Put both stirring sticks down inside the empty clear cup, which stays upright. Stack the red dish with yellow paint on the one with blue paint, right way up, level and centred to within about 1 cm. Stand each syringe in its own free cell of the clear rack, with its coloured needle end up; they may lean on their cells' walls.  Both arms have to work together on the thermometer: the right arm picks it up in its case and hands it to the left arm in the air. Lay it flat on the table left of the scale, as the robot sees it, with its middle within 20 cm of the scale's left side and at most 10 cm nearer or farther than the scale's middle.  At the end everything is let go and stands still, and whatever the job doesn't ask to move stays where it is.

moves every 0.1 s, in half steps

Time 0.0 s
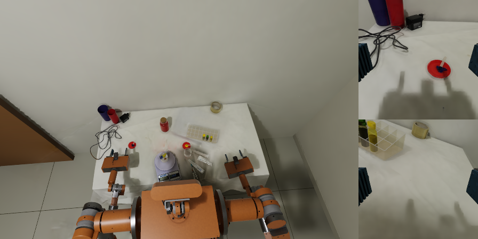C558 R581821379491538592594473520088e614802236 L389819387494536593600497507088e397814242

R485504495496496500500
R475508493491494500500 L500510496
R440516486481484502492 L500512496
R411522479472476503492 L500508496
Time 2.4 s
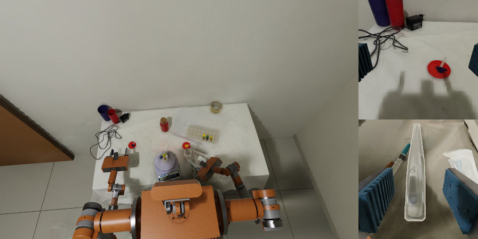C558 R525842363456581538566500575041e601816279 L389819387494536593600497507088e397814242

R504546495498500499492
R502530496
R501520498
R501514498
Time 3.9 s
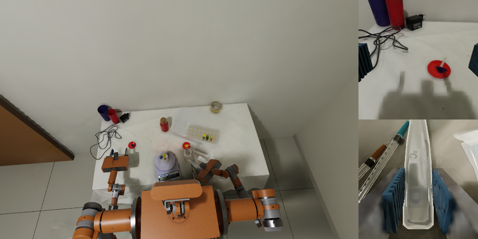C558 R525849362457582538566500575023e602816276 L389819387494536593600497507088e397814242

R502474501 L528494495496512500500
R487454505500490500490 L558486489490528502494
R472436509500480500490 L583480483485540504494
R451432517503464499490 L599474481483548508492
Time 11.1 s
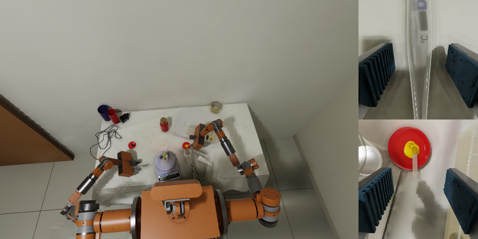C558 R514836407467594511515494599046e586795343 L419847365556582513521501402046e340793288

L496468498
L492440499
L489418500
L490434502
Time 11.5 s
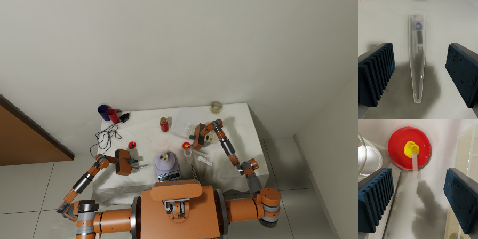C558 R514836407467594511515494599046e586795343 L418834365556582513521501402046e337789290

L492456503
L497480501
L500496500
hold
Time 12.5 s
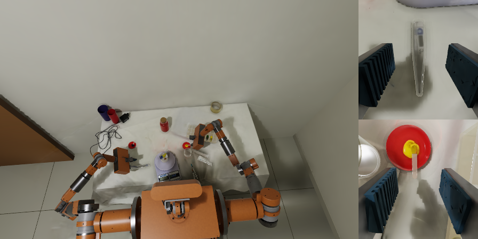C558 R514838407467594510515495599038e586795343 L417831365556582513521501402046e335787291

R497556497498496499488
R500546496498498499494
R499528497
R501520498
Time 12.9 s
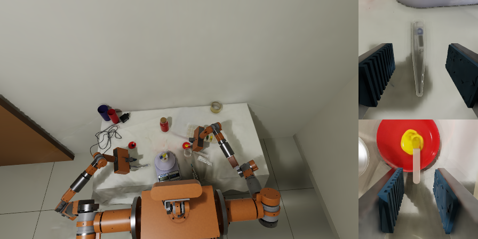C558 R514847407467594509513495599027e585797340 L417831365556582513521501402046e335787291

R501514498
R500506500500500500479
R500502500500500500479
R498500499500500500489
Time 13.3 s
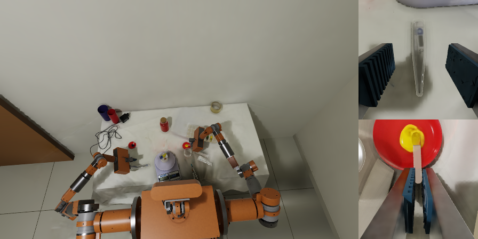C558 R514848407467594509513495599006e585797340 L417831365556582513521501402046e335787291

R500500500
hold
hold
R500500500500500500506
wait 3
R500488500
R501476498
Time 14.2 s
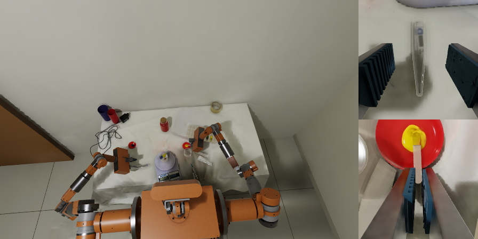C558 R514847406467594509513495599006e585797341 L417831365556582513521501402046e335787291

R499458497500498496500
R498444495499496488500
R495442487498490471500
R490446478497484457500
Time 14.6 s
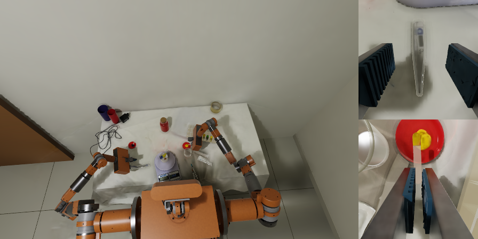C558 R514837403483598505507496600006e579791347 L417831365556582513521501402046e335787291

R484446477497480453500
R482450477497480453500
R479456469498480451500
R479464464501480450500e396456506
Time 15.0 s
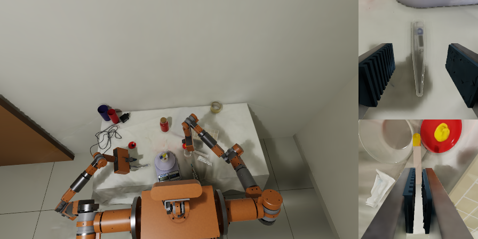C558 R512828397521598503491498600006e561778356 L417831365556582513521501402046e335787291

R475474462503482455500e402472488
R473482462503484460500
R483492470502488472500
R488496483500492485500
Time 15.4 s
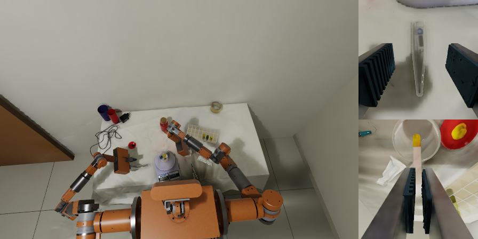C558 R508825390544589508481501598006e546774353 L417831365556582513521501402046e335787291

R496498494501496494500
Re492508490
Re492508490
hold
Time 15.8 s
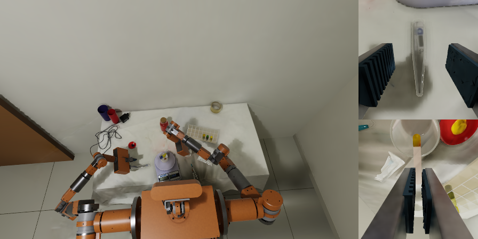C558 R508824391546588510480500598006e544774352 L417831365556582513521501402046e335787291

hold
hold
hold
hold
R498514495
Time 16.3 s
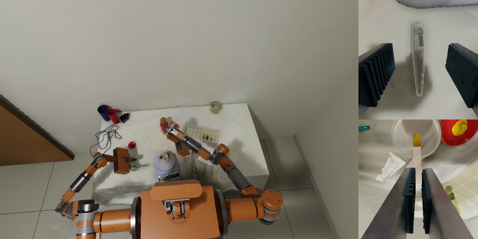C558 R508825390546588509480500598006e544774352 L417831365556582513521501402046e335787291

R495528491499500497500
R497544492
R497556497
R501542498e492524474
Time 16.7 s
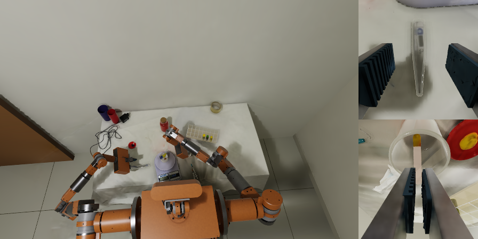C558 R507834390547588509480501598006e543777349 L417831365556582513521501402046e335787291

R501526498e493520477
R498514495500500500514
R501502498500500500509
hold
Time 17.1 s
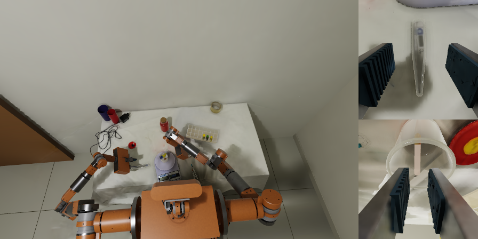C558 R507836389547588509480501598016e542779346 L417831365556582513521501402046e335787291

hold
hold
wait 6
R500486500
R500472500
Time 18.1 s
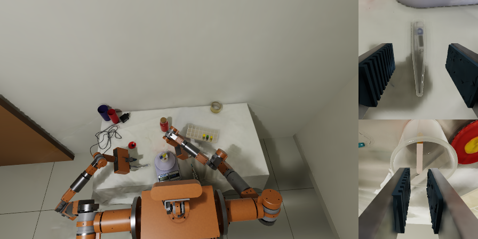C558 R507835388547588509480501598015e542779346 L417831365556582513521501402046e335787291

R500464496501508503500
R503460488502516505500
R507484475503534512500
R509508465504552520500e515540472
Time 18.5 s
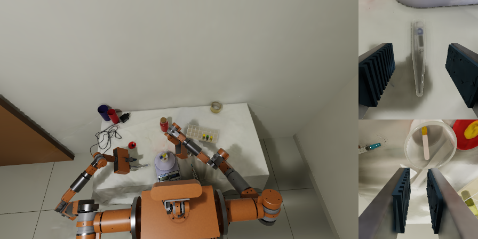C558 R507828386543590504494498600015e543779347 L417830365556582513521501402046e335787291

R512514459503556521507e517548464
R511516457502556521507
R512516459505554518506
R512516459507554519500
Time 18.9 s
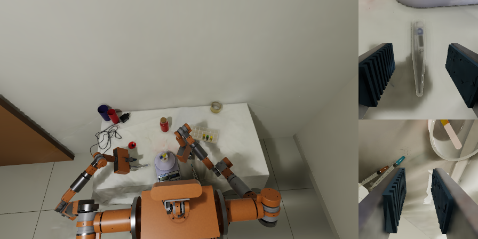C558 R510831377528596492537497593023e547789339 L417830365556582513521501402046e335787291

R512516459510554518500
R513516457510554516500
R513516457512554517506
R512514459515556516506
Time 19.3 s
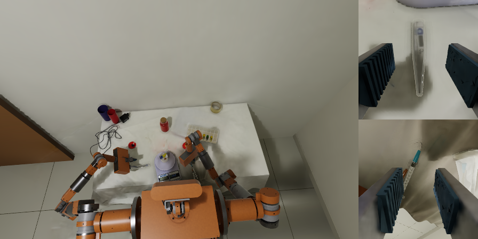C558 R513834368511599492572498569028e552800326 L417830365556582513521501402046e335787291

R511514461512552512505
R511516461510548511500
R507512470507534508500
R504508482505520504500
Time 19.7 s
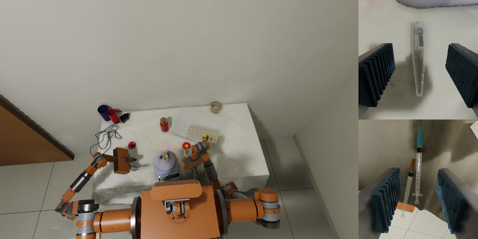C558 R515837361501600499592500539032e553808311 L417830365556582513521501402046e335787291

R501504492503508503500
hold
hold
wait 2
R496510509
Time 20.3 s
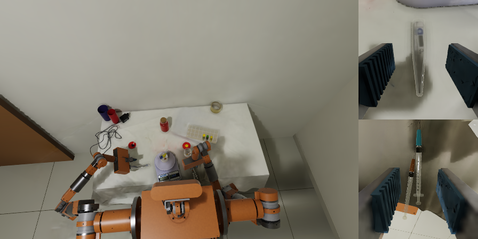C558 R515837361500600500593500536032e553808310 L417830365556582513521501402046e335787291

R492520518
R489538530501500498495
R484554541501498498495
R491546525
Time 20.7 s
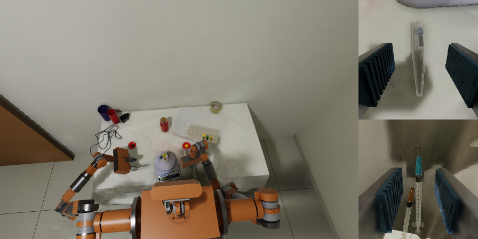C558 R513846367500600500593499537028e553808311 L417830365556582513521501402046e335787291

R498536505
R500526500
R501518498
R500508500500500500477
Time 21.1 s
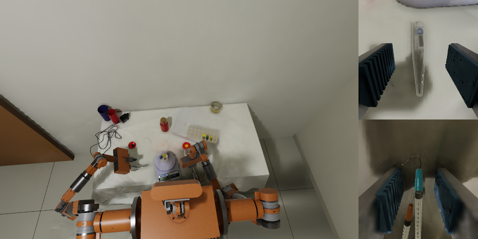C558 R512851368500600500593500537023e554809310 L417830365556582513521501402046e335787291

R501502498498500499477
R504498502500502500487
R502496501
hold
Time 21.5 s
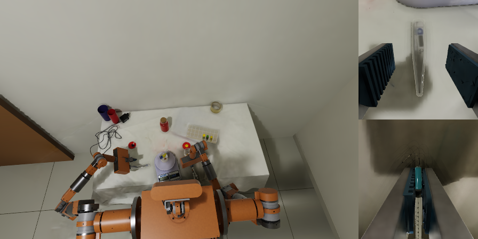C558 R512851368500600500593500537005e554809310 L417830365556582513521501402046e335787291

hold
hold
R498500499500500500506
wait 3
R500486500
R500472500
R506450516505500502500
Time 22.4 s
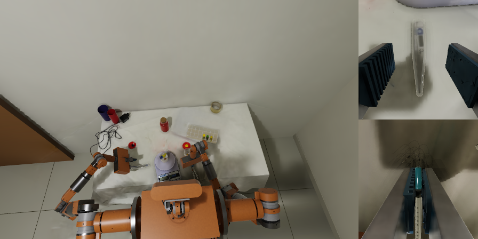C558 R513847368500600500593500536005e555808311 L417830365556582513521501402046e335787291

R514434526512502503500
R533430557529504509500
R550430584542506515500
R561430589546508514500
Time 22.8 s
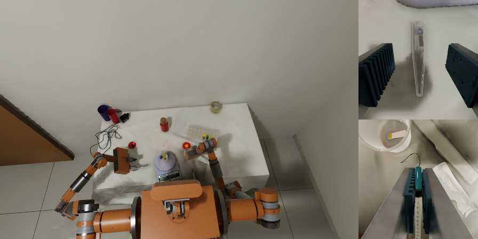C558 R520831382492597524594499533006e560809314 L417830365556582513521501402046e335787291

R563430592549508513500
R563428592549508513500
R564430591547508513500
R562430590547508513500
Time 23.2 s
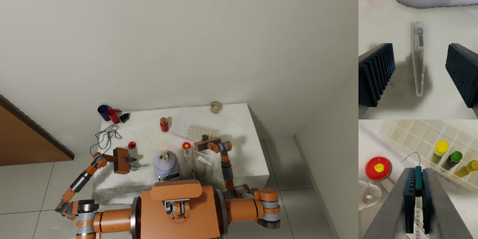C558 R533814402485579559596499527005e573812312 L417830365556582513521501402046e335787291

R564430591547508513500
R561438583543508511500
R555442578542506510500
R540462553528504506500
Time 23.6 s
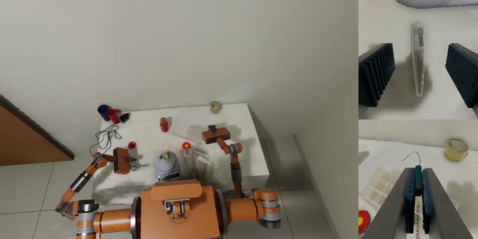C558 R543801419482556581598500522005e583813308 L417830365556582513521501402046e335787291

R526480529516504503500
R509490513508502501500
hold
hold
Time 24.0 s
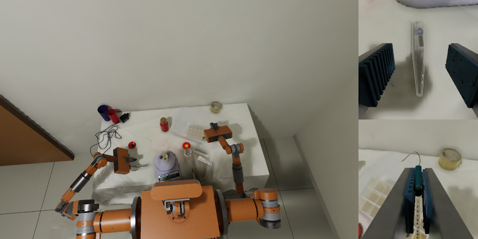C558 R547798423482550585598499521006e586814306 L417830365556582513521501402046e335787291

hold
R499502508506500501500
R497502516512500503500
R493504534528498506500
R490504550542498508500
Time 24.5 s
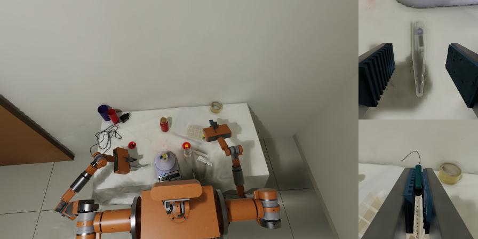C558 R546797429480533592598500521006e588815301 L417830365556582513521501402046e335787291

R495526540534500507500
R495540531526500505500
R499554513512500503500
R502566496
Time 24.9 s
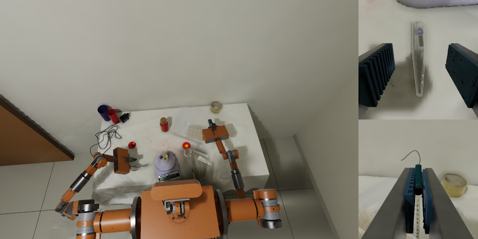C558 R545805434479518596598500521006e590816294 L417830365556582513521501402046e335787291

R501562494
R501556494
R500540496
R499526497
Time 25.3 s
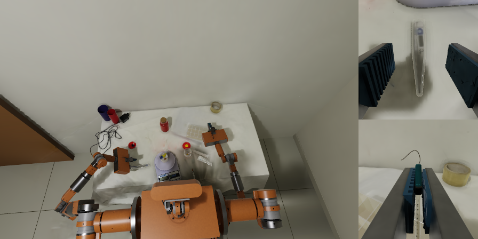C558 R545816433479518596598500521006e591817291 L417830365556582513521501402046e335787291

R501512498500500500517
R500504500500500500517
R500500500500500500509
hold
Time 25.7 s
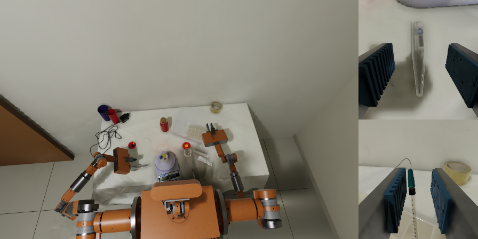C558 R545818433479518596598500521022e591817290 L417830365556582513521501402046e335787291

hold
hold
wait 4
R501496487 L497502512498494504500
R505494474 L494504524498488510500
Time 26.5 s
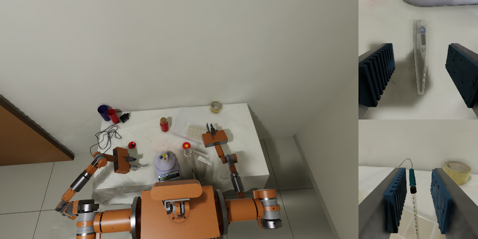C558 R545817432479518596598500521022e591817289 L416830366554583513523501403046e335787291

R502492446494500499500 L489504552494476519500
R498490422487500499500 L488504576488466526500
R476494403470500493500 L486504588484460530500
R457498391452500489500 L487504597481458531500
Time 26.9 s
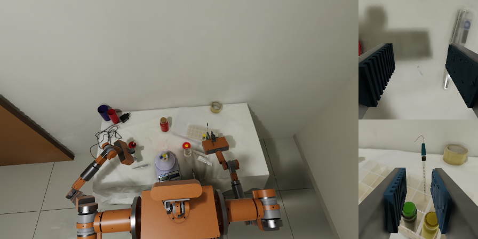C558 R543817413481537591598499521022e585817279 L412833382530594515550498413046e347787310

R449498389447500491504 L487500602480458528500
R443492388447500491500 L486502599479456528500
R441492388447500491500 L488504598477456527500
R442494390447500491500 L490500599477456527500
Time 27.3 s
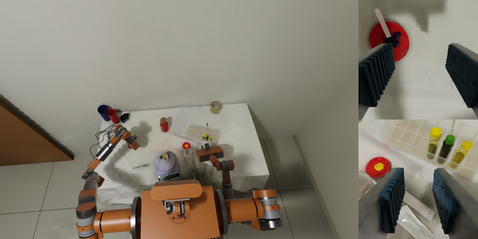C558 R534819390486570570598500520025e566816281 L408835400508600505574497433046e363782332

R443504393447500491500 L492502591474460523500
R443512397449500492500 L488502585474462519500
R449530404447500491506 L494496561483474514500
R454544409446500489506 L501492536490484508500
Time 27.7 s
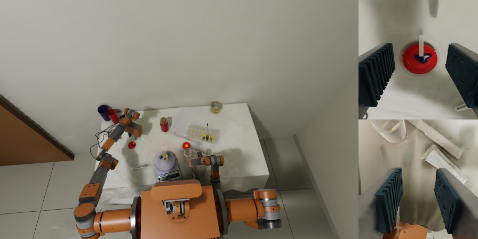C558 R522824365494595531598500520030e545810289 L405836418493599487590500456046e385764353

R458554424451500491500 L502494519495492502500
R464566433453500492500 L504494506
R477550454468498494500
R487530475481498498500
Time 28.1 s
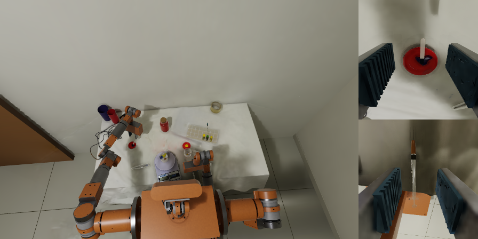C558 R516835353499600503598500520031e539806291 L405836419493599485591500458046e389760355

R494516489492500499500
R499504497
hold
hold
hold
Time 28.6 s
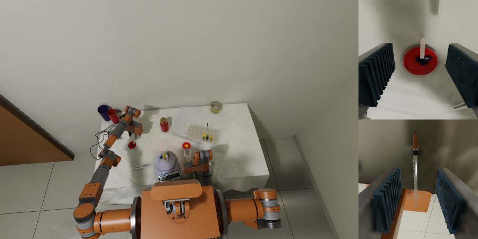C558 R516836352500600500598500520031e538806291 L405836419493599485591500458046e389761355

R497512501 L501514498500502500490
R497524503 L502524496500502500490
R496546500498502499500 L505544494500502500485
R495564502 L506562492500502500488
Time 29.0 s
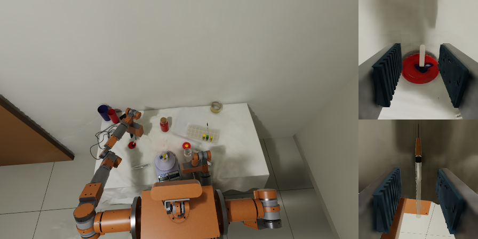C558 R514843353500600501598500519031e539807289 L406842419493599486590500457030e390762354

R499552497496500500496e521510492 L503550493500500500494
R502534496e521510498 L502532496
R502522501 L500520500
R501516498 L500514500
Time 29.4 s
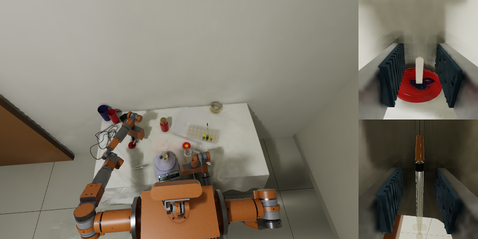C558 R514850353500600499598501519028e542808288 L406850418493599485591500458027e392764354

R500508500500500500477 L500508500500500500479
R500502500500500500478 L500502500500500500479
R500500500500500500487 L501500498500500500488
hold
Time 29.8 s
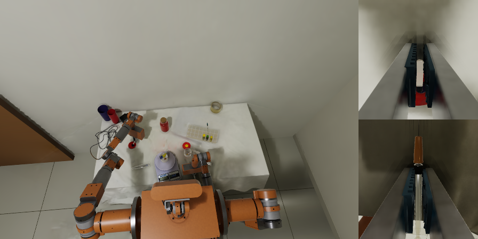C558 R515851353500600500598500518006e542809288 L406850418493599486590500457006e393764354

hold
hold
hold
R500500500500498500506 L500500500500500500506
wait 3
R499488497 L500486500
R499474497 L500472500
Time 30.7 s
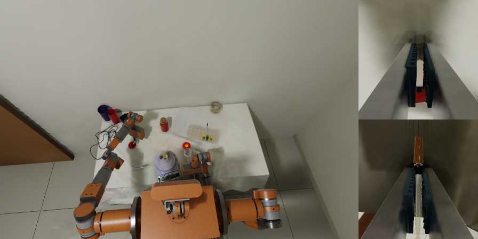C558 R515850352500600499598500519006e542809288 L407848418493599485590500457006e392765353

R508452512508500501500 L521456497505504498500
R515438524514498502500 L539446491511506494500
R538440557532496508500 L578456478524510487500
R557444587548494511500 L613468470535514481500
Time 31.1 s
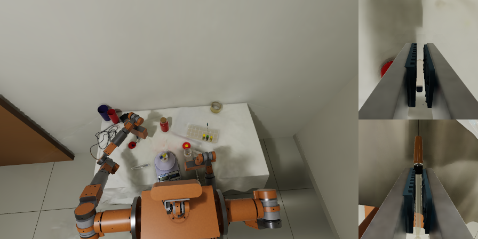C558 R520837362495598517598501522006e546810289 L419837416499600500588501452006e385773347

R568448597554494511500 L626472465535516476500
R572450598555494514500 L626476459533516475500
R574452597553494513500 L624478460533516475500e517572439
R575452596553494513500 L629472462533518475500e526566442
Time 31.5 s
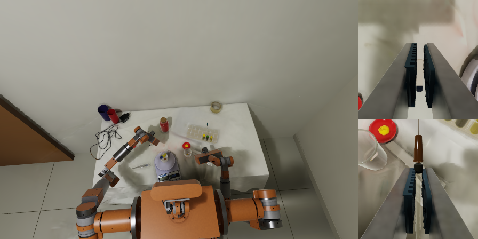C558 R534825384482581556596502528006e564815285 L446831408518595525581500442006e384789334

R575452596553494513500 L626476459531516475500
R576452594553494513500 L630470460532516473500
R575452596552492515500 L627474461531516475500
R578454595552492515500 L626474459529516474500
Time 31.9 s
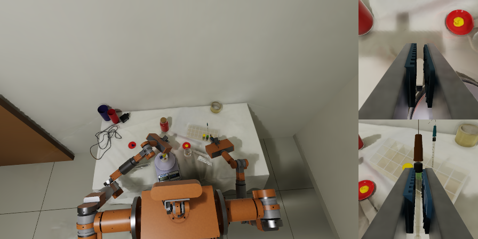C558 R548812406469547583594501534006e587817279 L474824401540580544573501432006e391800322

R574458588549494513500 L619476460528516473500e553552427
R567460581544496514500 L611476463525514474500e561548424
R547476556530498511500 L578488469515510482500
R529490533517498506500 L545492483509506491500
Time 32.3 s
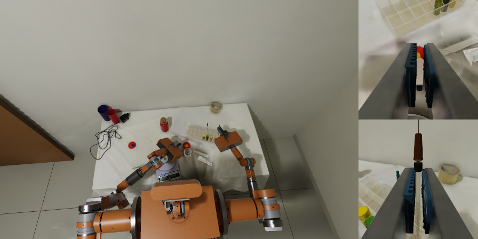C558 R560806419464521591593500536006e607814280 L494819394556565551567500426006e400808311

R511498514506498501500 L520498494504502495500e521512477
R503500503 L504502495e516508485
hold
hold
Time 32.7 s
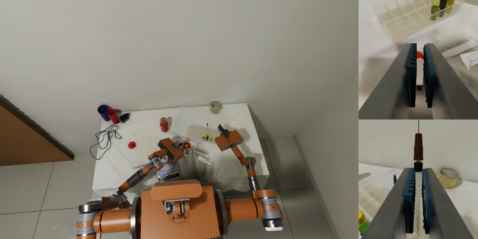C558 R561805421463518591593500538006e611813281 L496818394558563552566501425006e402809308

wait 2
R496502514 L512504497
R490504526 L525510494
R484514539 L543518489
R482524549 L558526483e567512460
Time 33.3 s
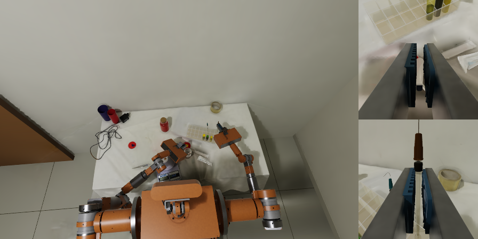C558 R559807428463518591593500537006e610813286 L503821392558563552567501425006e407810306

R490546526 L542540484e555516450
R499558502 L525550489
R502562495 L506558496
R502560495 L501558498
